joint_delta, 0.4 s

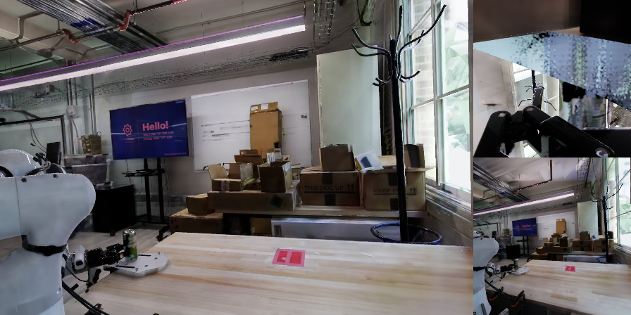R joints 60 75 -12 -77 -70 86 147, 569 270 74, 62 -78 7, 79 62 0, 87. Camera -313 -539 501, 95 31 -5, 30 -95 -7

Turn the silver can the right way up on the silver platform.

R500497501492499502501500
